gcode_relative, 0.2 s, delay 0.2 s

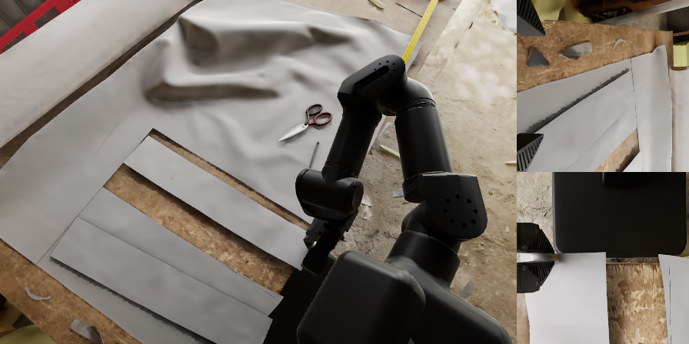R 144 -174 52, 0 10 -99, 100 0 0, 9. L 370 335 127, 78 -23 -59, -26 -97 3, 108. Camera 190 51 1034, 21 -31 -93, -84 -55 0

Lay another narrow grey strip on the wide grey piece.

T1 G91 G1 X0.4 Y0.1 Z0.1 A0.0 B0.0 C0.0 S0.0
